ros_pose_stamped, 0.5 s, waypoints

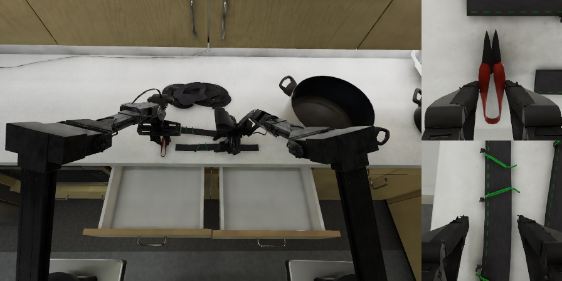R 465 -31 32, -5 61 -79, 100 7 -2, 45. L 474 173 28, 1 -1 -100, -1 -100 1, 23. Camera 97 -4 766, 46 -1 -89, 1 -100 1
right_pose: {position: {x: 0.4653, y: -0.0307, z: 0.0320}, orientation: {x: -0.648, y: -0.689, z: -0.216, w: 0.242}}
right_gripper: {position: 0.0450}
left_pose: {position: {x: 0.4736, y: 0.1731, z: 0.0283}, orientation: {x: 1.000, y: -0.006, z: 0.003, w: 0.003}}
left_gripper: {position: 0.0235}

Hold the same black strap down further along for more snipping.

right_pose: {position: {x: 0.4651, y: -0.0306, z: 0.0321}, orientation: {x: -0.648, y: -0.689, z: -0.215, w: 0.243}}
right_gripper: {position: 0.0457}
left_pose: {position: {x: 0.4729, y: 0.1760, z: 0.0148}, orientation: {x: 1.000, y: -0.001, z: -0.003, w: 0.000}}
left_gripper: {position: 0.0237}
